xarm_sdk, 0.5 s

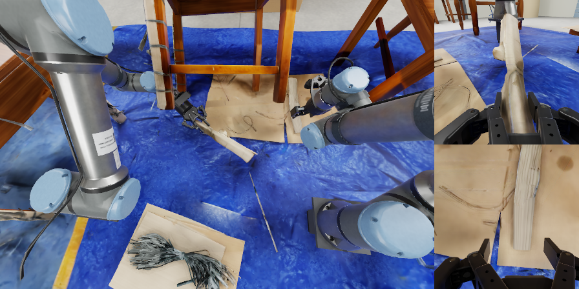R 441 -351 125, 23 5 -97, 17 -99 -1, 75. L 360 91 97, -56 -77 -31, -81 59 0, 38. Camera -12 -47 812, 37 9 -92, 11 -99 -5
right.set_servo_cartesian([440.9, -350.6, 125.0, -179.4, -13.4, 9.5])
right.set_gripper_position(725)
left.set_servo_cartesian([360.1, 90.9, 97.4, -179.5, -72.2, -126.3])
left.set_gripper_position(367)

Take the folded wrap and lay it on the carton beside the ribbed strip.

right.set_servo_cartesian([349.3, -243.9, 175.8, -179.3, -22.8, 22.2])
right.set_gripper_position(723)
left.set_servo_cartesian([443.4, 115.4, 115.4, -180.1, -61.3, -135.1])
left.set_gripper_position(0)
